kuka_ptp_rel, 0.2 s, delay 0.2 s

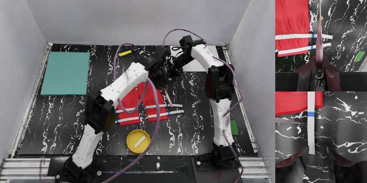R joints 8 139 121 -64 -41 -80, 486 -165 48, 3 65 -76, 100 1 5, 34. L joints -45 126 126 -63 0 -58, 334 -86 161, 32 -32 -89, 15 -91 39, 9. Camera -171 92 945, 52 -7 -85, -10 -100 2

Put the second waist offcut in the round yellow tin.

R: PTP_REL {A1 -0.10, A2 0.11, A3 0.09, A4 -0.13, A5 -0.18, A6 0.19}
R: GRIP(33.7)
L: PTP_REL {A1 0.09, A2 0.09, A3 0.15, A4 -0.12, A5 0.04, A6 0.07}
L: GRIP(0.0)
